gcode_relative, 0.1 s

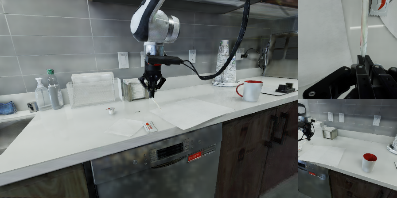R 617 157 98, -3 9 -100, 3 100 9, 8. Camera 9 390 270, 90 -32 -28, -35 -94 -4

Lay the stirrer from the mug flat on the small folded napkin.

G91 G1 X-0.1 Y11.2 Z-3.8 A-0.4 B0.8 C-0.3 S0.0
